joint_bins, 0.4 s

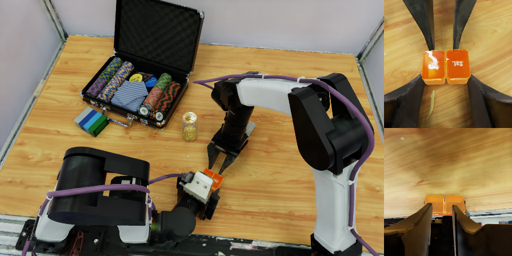R joints 34 122 83 -62 -18 59, 224 -57 26, -33 15 -93, -45 -89 1, 25. L joints -84 121 26 78 -55 -14, 170 -33 18, 87 -45 -18, -46 -89 0, 56. Camera -110 -17 719, 55 5 -84, 10 -99 0

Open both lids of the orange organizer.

128 128 130 125 126 127 69 128 128 128 128 128 128 145
